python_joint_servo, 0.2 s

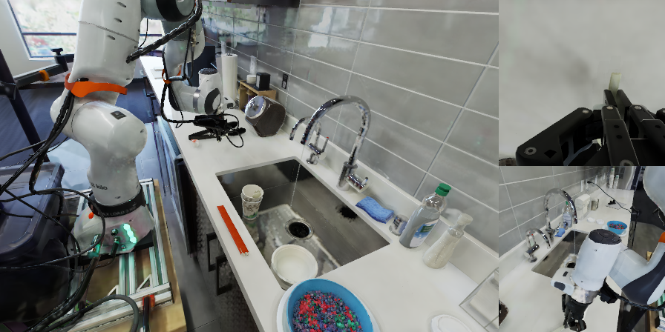R joints 35 23 9 -135 -9 175 -2, 406 415 227, 18 23 -96, -79 62 0, 8. Camera 105 -601 774, 35 76 -55, 92 -39 5
arm.servo_j([0.609, 0.399, 0.150, -2.357, -0.154, 3.051, -0.032])
arm.gripper.move(0.008)

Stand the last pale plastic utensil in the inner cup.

arm.servo_j([0.598, 0.370, 0.165, -2.372, -0.147, 3.033, -0.035])
arm.gripper.move(0.000)
